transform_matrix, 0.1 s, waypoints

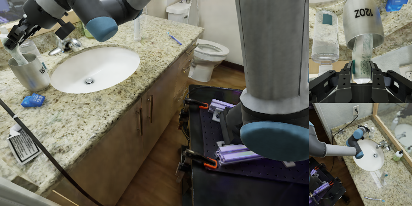R 770 -40 160, 76 31 -57, -29 95 14, 29. Camera 297 349 372, 7 -69 -72, -99 -13 4
matrix: -0.583 -0.285 0.761 0.770 -0.057 0.948 0.312 -0.040 -0.811 0.139 -0.569 0.160; gripper: 0.029

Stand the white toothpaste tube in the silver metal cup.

matrix: -0.586 -0.283 0.759 0.769 -0.057 0.949 0.310 -0.040 -0.808 0.139 -0.572 0.145; gripper: 0.019
